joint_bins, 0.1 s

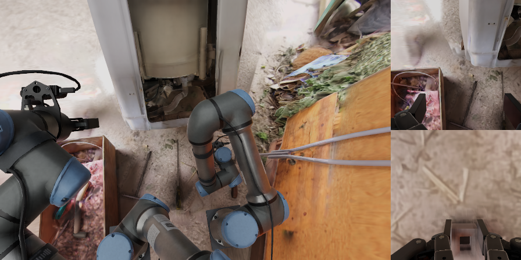R joints -73 -153 -145 35 85 16, 350 -267 23, 13 -5 -99, -1 -100 5, 31. L joints -46 -54 -111 -85 70 41, 374 258 672, 47 -4 -88, -4 -100 2, 88. Camera 74 -4 1242, 38 -13 -92, -16 -98 8

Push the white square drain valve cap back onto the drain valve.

128 132 126 126 128 128 35 128 128 128 128 128 128 255
